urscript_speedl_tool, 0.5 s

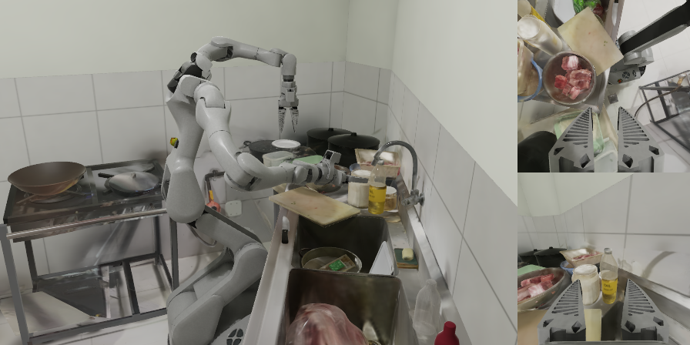R 404 679 1810, 75 28 59, 62 0 -79, 104. L 147 589 2246, 1 100 -9, -100 0 -7, 60. Base. Camera 1160, 0 34 94, 100 0 0

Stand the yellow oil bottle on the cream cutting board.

speedl(in_tool([-0.017, 0.034, 0.009, -0.05, 0.05, 0.03]), a=5) # right
rq_move(29) # right
speedl(in_tool([0.000, 0.000, 0.000, 0.00, 0.00, 0.00]), a=5) # left
rq_move(128) # left
set_base([0.000, 0.000, 0.000])
